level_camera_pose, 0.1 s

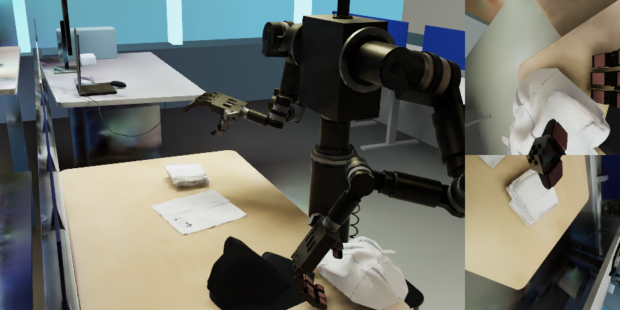R -98 692 2251, -87 37 -33, -36 1 93, 117, tips -37 84 167, 69 210 227, 65 238 202, 65 257 170. L 307 853 1355, 10 61 79, 12 -79 60, 90, tips -28 -95 162, 5 -190 194, 0 -214 169, -1 -232 139. Camera 948, 0 34 94, 100 0 0
R475673813413537467464501593117t500500500i500500500m500500500r500500500 L577713589510561579512421560090t500500500i500500500m500500500r500500500

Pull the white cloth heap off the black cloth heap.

Ri499500500 L576714589511561579511420560090t501500500r501499500
